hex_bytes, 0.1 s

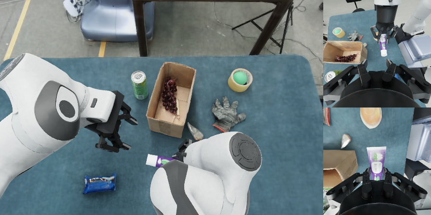R 46 701 104, -32 95 7, -21 0 -98, 38. L -87 604 174, 52 85 -12, -21 0 -98, 62. Camera 871, 0 92 39, 100 0 0

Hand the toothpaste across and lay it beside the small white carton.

77A7BA7CB800800800FF6800800800800800800448
